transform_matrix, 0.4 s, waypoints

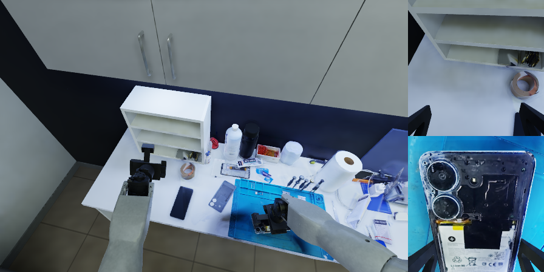R 439 -245 28, 0 0 -100, 100 9 0, 77. L 603 283 285, 79 7 -60, -1 -99 -13, 89. Base. Camera 157 61 1002, 64 0 -77, 0 -100 0
right matrix: -0.093 0.996 0.002 0.439 0.996 0.093 0.003 -0.245 0.003 0.002 -1.000 0.028; gripper: 0.077
left matrix: 0.609 -0.012 0.793 0.603 -0.111 -0.991 0.070 0.283 0.785 -0.131 -0.605 0.285; gripper: 0.089
base: 0.000 0.000 0.000

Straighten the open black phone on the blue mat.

right matrix: -0.080 0.997 0.001 0.440 0.997 0.080 0.005 -0.249 0.005 0.002 -1.000 0.032; gripper: 0.067
left matrix: 0.609 -0.012 0.793 0.603 -0.111 -0.991 0.070 0.284 0.785 -0.131 -0.605 0.285
base: 0.000 -0.001 -0.001
